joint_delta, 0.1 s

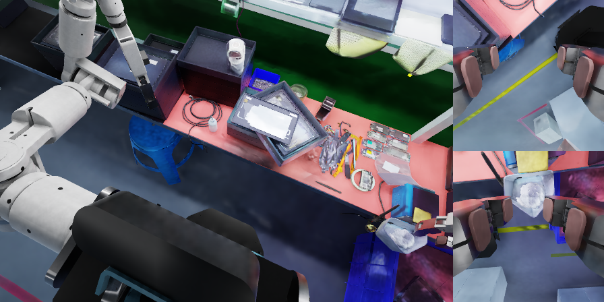R joints 147 -41 65 94 67 -127 -150, 397 -658 172, 0 0 -100, -13 -99 0, 58. L joints -150 -73 113 -106 -70 149 -23, 439 443 299, -8 -1 -100, -64 -77 6, 102. Camera 71 -46 1025, 35 16 -92, 41 -91 0

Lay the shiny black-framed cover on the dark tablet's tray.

R500500500500500500500501 L499499492501502498505500
